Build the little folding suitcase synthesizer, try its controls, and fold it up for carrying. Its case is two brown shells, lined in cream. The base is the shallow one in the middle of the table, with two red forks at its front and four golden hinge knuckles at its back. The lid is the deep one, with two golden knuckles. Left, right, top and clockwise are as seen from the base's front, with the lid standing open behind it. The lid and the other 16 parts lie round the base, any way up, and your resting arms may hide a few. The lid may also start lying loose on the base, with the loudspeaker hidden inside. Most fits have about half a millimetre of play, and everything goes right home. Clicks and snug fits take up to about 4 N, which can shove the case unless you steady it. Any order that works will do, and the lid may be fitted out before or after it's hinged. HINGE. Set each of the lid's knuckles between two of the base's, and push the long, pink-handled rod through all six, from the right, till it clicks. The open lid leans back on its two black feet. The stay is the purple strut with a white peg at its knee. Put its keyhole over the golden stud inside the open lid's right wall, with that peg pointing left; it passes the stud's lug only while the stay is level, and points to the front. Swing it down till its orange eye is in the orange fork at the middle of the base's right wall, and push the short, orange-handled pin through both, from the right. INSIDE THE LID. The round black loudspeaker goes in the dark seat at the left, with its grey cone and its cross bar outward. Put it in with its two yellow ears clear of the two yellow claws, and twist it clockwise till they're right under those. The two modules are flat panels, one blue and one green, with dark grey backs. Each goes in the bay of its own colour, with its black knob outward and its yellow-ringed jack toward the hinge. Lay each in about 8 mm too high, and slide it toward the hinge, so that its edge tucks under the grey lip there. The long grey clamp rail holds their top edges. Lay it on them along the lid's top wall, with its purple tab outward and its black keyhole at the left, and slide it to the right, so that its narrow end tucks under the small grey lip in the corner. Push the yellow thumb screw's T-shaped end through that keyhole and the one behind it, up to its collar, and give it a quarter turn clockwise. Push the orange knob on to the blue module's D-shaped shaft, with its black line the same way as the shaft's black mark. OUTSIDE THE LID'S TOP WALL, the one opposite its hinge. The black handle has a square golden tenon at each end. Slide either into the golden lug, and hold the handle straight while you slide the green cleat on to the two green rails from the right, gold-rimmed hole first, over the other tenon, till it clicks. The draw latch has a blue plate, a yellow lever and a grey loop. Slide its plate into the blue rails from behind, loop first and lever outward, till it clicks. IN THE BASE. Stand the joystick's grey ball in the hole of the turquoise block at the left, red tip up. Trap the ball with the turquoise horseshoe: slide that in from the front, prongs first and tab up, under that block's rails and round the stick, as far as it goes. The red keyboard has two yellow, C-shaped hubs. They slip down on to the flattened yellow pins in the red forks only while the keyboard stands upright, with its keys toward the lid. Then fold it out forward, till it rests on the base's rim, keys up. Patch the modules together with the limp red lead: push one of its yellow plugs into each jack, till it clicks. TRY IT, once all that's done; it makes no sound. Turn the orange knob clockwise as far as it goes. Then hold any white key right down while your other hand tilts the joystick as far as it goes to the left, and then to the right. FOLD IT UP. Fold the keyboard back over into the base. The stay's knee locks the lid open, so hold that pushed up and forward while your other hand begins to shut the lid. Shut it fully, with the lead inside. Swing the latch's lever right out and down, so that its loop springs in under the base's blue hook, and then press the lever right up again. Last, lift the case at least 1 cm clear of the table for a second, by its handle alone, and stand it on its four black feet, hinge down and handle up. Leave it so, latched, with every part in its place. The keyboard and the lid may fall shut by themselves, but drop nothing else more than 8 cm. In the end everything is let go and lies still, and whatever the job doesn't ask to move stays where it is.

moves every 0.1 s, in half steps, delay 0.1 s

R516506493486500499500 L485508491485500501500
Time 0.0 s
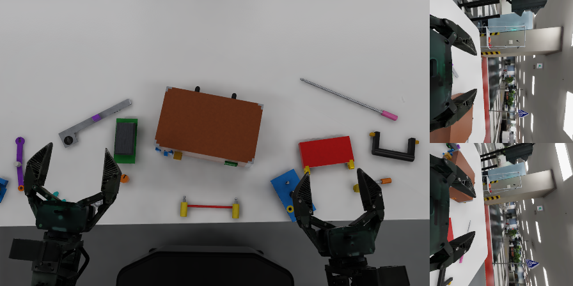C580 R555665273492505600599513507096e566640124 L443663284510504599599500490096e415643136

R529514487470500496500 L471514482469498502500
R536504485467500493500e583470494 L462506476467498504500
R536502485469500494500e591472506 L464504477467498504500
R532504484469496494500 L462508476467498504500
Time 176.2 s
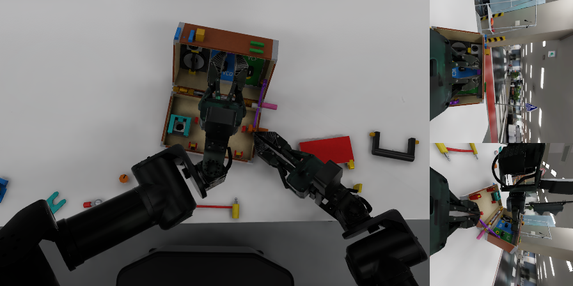C580 R525703291433531567571499571000e594648172 L511679330516512598599501484016e433643223

R502524490495500497500 L511500494
R502524490495500497500 L511500494
R502524490495500497500 L511500494
R502524490495500497500 L511500496
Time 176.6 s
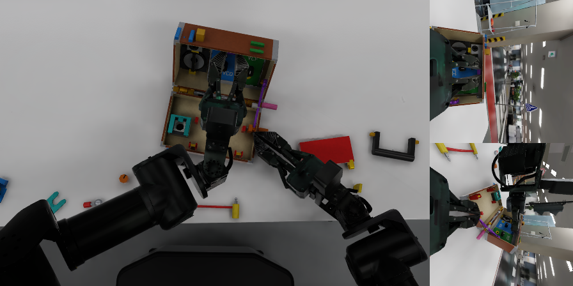C580 R525703291433531567571499571000e594648172 L511680330516512598599501484016e433643223

R502524490495500497500 L511500496
R502524490495500497500 L511500494
R502524490495500497500 L509500494
R502524490495500497500 L509500494
R502524490495500497500 L500500500500500500490
R502524490495500497500
R502524490495500497500
R502524488495500497500
R502524490495500497500
R502524490495500497500
R502524490495500497500
R502524490495500497500
R502524490495500497500
R502524488495500497500
R502524490495500497500
R502524490495500497500
R502524490495500497500
R502524490495500497500 L502500498498500500490
R502524490495500497500 L504500499496500501490
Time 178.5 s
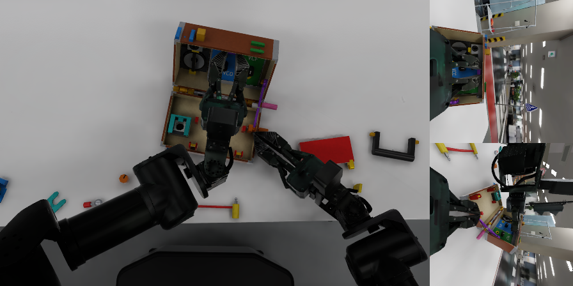C580 R525703291433531568571499571000e594648172 L511680330516512598599502484016e433643223

R502524488495500497500 L506498499
R502524488495500497500 L505498497496500499490
R502524488494500499500 L505500497
R502524488494500499500 L507498497
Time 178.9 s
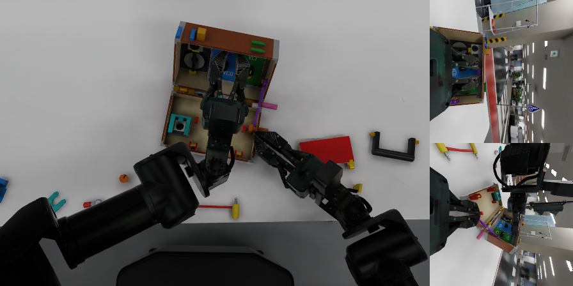C580 R525703291433531568571499571000e594648172 L511680330515515598599502484016e433642223

R502524488495500497500 L507500497
R502524488495500497500 L507500497
R502524488495500497500 L509500498502502498490
R502524488495500497500 L509500496504502499490
R502524488495500497500 L507500495505500497490
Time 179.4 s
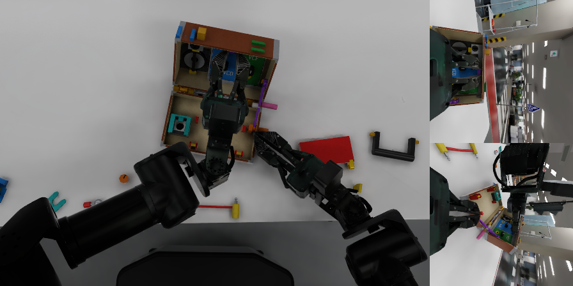C580 R525703291433531568571499571000e594648172 L511680330515514598599502484016e434642223

R502524488495500497500 L509500496
R502524488495500497500 L509500496
R502524488495500497500 L509500494
R502524488495500497500 L509500494
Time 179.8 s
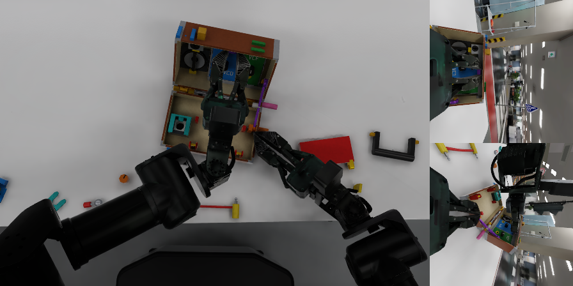C580 R525703291433531568571499570000e594648172 L511680330515512598599502485016e435643223

R502524488495500497500 L509500494
R502524488495500497500 L509500494
R502524488495500497500 L500500500500500500490
R502524488495500497500
R502524488495500497500
R502524488495500497500
R502524488495500497500
R502524488495500497500
R502524488495500497500
R502524488495500497500
R502524488495500497500
R502524488495500497500
R502524488495500497500
R502524488495500497500
R502524488495500497500
R502524488495500497500 L502500498502502498490
R502524488495500497500
R502524488495500497500 L503500496502502498490
R502524488495500497500 L507500497502502498490
R502524488495500497500 L507500497505502497490
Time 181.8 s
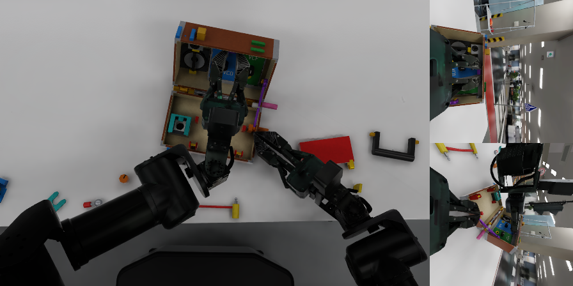C580 R525703291433531568571499570000e594648172 L511680331516510598599502484016e435643223

R502524488495500497500 L509500496
R502524488495500497500 L509502496
R502524488495500497500 L509500496496500499490
R502524488495500497500 L509500496494500501490
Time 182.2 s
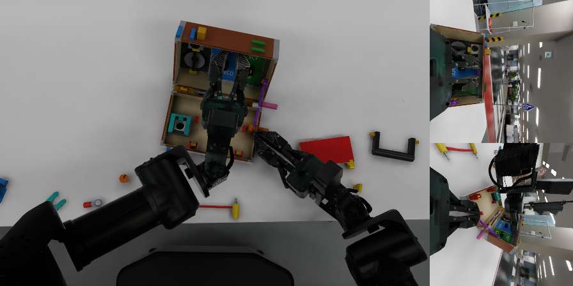C580 R525703291433531568571499570000e594648172 L511680331516509598599501484016e436643222

R502524488495500497500 L509500496492502500490
R502524488495500497500 L507500495492502500490
R502524488494500499500 L507500495
R502524488494500499500 L507500495
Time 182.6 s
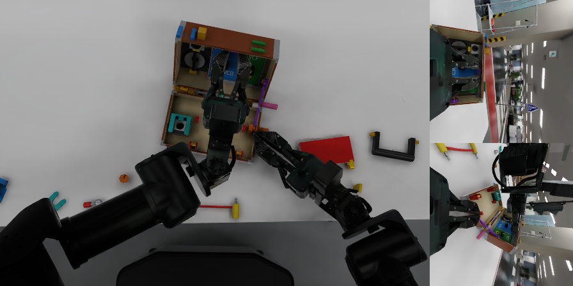C580 R526703291433531568571499570000e594648172 L512679331516514598599501484016e434643223

R502524488495500497500 L507502495
R502524488495500497500 L507502495
R500524488495498497500 L507502495
R500524488495498497500 L509500496
R502524488495500497500 L500500500
R502524488495500497500
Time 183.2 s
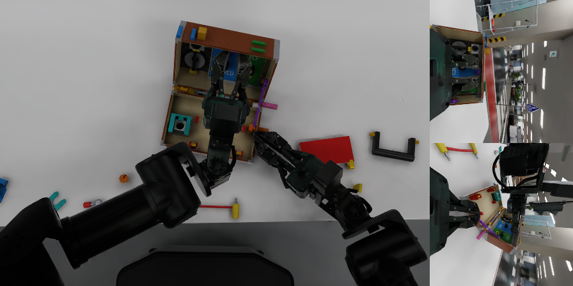C580 R525703291433531568571499571000e594648172 L512679331515514598599501484016e434642223

R502524488495500497500
R502524490495500497500
R502524488495500497500
R502524488495500497500
R502524488495500497500
R502524488495500497500
R502524490495500497500
R502524490495500497500
R502524488495500497500
R502524488495500497500
R502524488495500497500
R502524490495500497500
R502524490495500497500
R502524488495500497500
R502524488495500497500
R502524490495500497500 L500500502
R502524490495500497500 L498502502
R502524488495500497500
R502524488495500497500 L496500501
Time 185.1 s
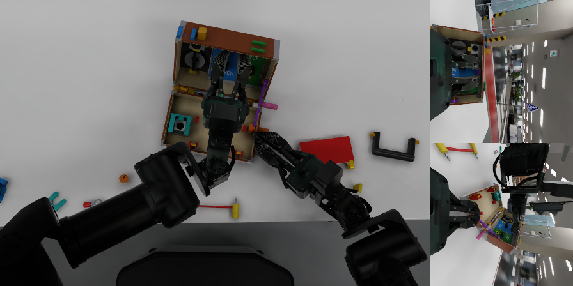C580 R525703291433531568571499571000e594648172 L512679331516514598599501483016e434642223

R502524488495500497500
R502524490495500497500
R502524490495500497500
R502524488495500497500 L498502502
R502524488495500497500
R502524490495500497500
R502524490495500497500 L500500500
R502524488495500497500
R502524488495500497500
R502524490495500497500
R502524490495500497500
R502524488495500497500
R502524488495500497500
R502524490495500497500
R502524490495500497500
R502524488495500497500
R502524488495500497500
R502524490495500497500
R502524488495500497500 L500500500500500500514
R502524488495500497500 L500500500500500500512
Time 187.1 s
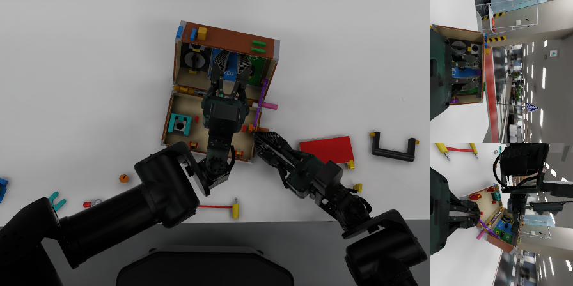C580 R525703291433531568571499571000e594648172 L512679331516514598599501484016e434642223

R502524490495500497500 L500500500500500500510
R504524491495500497500
R504524491495500497500
R504524491495500497500
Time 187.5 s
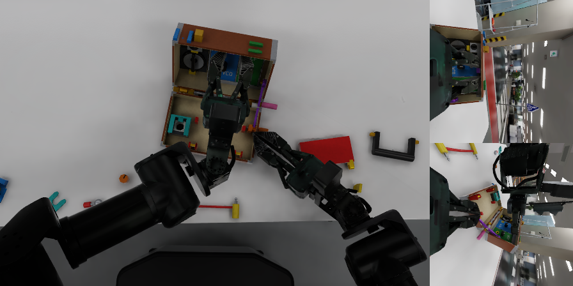C580 R525703291433531568571499571000e594648172 L512679331516514598599501484026e434642223

R504524491495500497500
R506494491 L494496470
R508464491498500500500 L489492443
R505460497 L492500449
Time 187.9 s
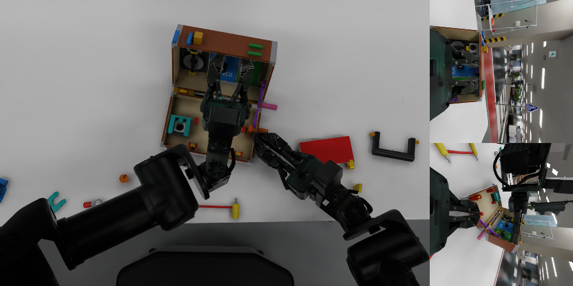C580 R526702290433533567571500571000e596646170 L511677326516513598599501484026e430642223

R514460489502504500500 L474502456494504501500
R529460475500510500500 L451496458489502502500
R537456469500510500500 L438492455487502504500
R520472480 L467492471492502500500
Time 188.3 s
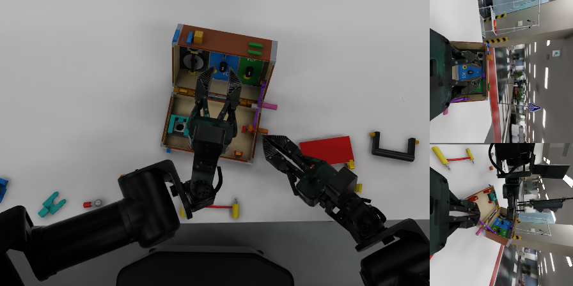C580 R531693286437532571574500567000e601642165 L503677317517520596598501482026e418641220

R524496480502512500514 L462492474492502500500
R536506474502522500512 L449492468487502502500
R542514463498524500511 L431486468487502504500
R525506478500514500500 L459486480493502503500e455486479
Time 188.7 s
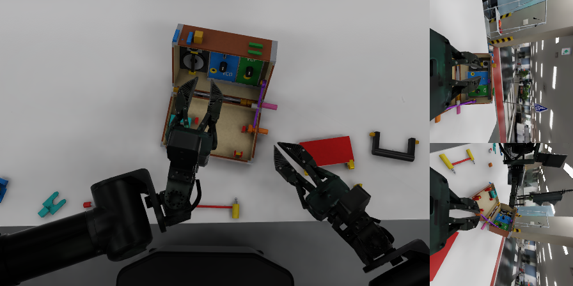C580 R537693282445532577581499558010e603639158 L495677312518527594598501481026e408637218

R525506478500514500508 L459486480493500503500e458486477
R537506477500522500507 L447494467487502502500
R539512467500524502505 L431490466487502504500
R523506478500514502500e483500464 L458490477491500502500
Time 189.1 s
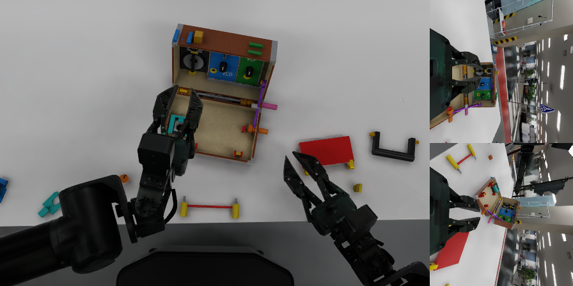C580 R544695277456532584588499547017e602637150 L485675307519534592598501479026e397632213

R525508478500516500507 L462486478492502500500
R539504477502522500507 L447488469487502502500
R541512465500524502506 L429486470487502504500
R527508479500516500500 L459486480493502503500
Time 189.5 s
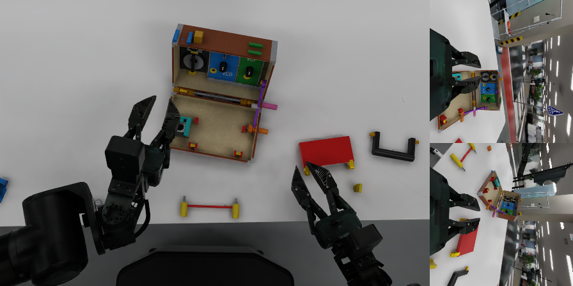C580 R551697272468532589594499534023e598636142 L475673301520543588598500478026e387625209

R525506478500516500507 L457488479493500503500
R537504477500522500507 L449490470487502502500
R541512467500524502505 L431486468487502504500
R524506480500514500500 L457486481493500503500
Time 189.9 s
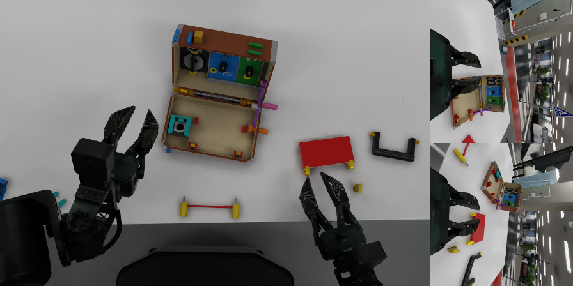C580 R559698267482531593598500519030e594635135 L464671294521551584597499476026e378615203

R529510479498516500500 L457488479493500503500
R540508475500522500500 L447488469489502504500
R541512467500524500500 L429484468489502506500
R529510477500516500500 L457486481493502503500
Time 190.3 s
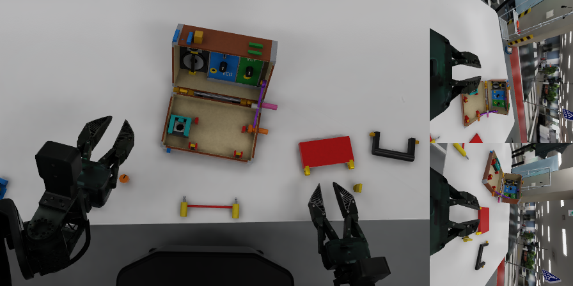C580 R564700262493532595600500507031e591634131 L456670289521556580597500475026e372606197

R529510479500516500500 L457488481491500502500
R540510473500522500500 L449488470487502502500
R541514469500524500500 L434484473489502504500
R529510479500516500500 L455488481493500505500
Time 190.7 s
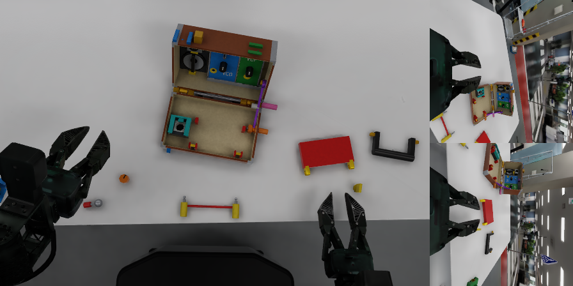C580 R571702257506531595600500493031e586634127 L446668284522563575596498473026e368595189

R524508482500512500500 L462490484495500503500
R526506483500512500500 L469492482494502501500
R522508484498512500500 L462494486493500503500
R519504487500510500500 L474492489
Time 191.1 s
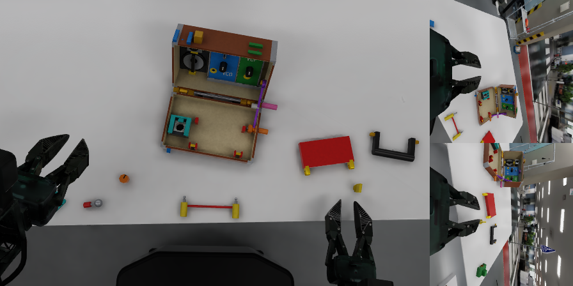C580 R577704253516532593599500483031e582634124 L438666280521567571596498472026e366587183

R514502491500508500500 L477494491498500502500
R514504491500508500500 L484496491496500501500
R512504492500506500500 L483496493
R511504494500506500500 L485494495498500502500
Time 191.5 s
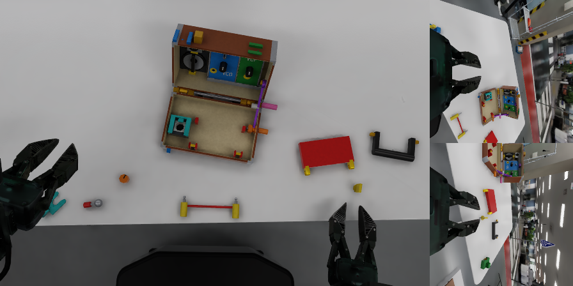C580 R579704252520532593598501479031e581634123 L435665278521569569596498472026e366583180

R511502494500506500500 L485496493
R509502494500506500500 L485496493498500502500
R507502495 L491498496
R505502497e507498504 L496498499
